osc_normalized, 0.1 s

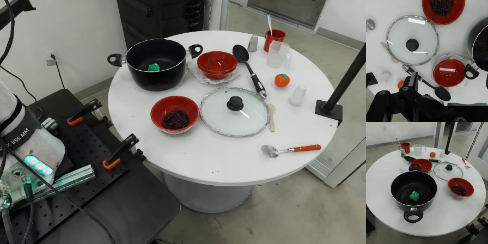R 455 -108 440, 15 5 -99, -8 100 4, 88. Camera 69 -459 573, 45 48 -75, 70 -71 -4

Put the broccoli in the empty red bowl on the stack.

[0.030, 0.129, -0.123, -0.011, 0.017, 0.022, -1.00]
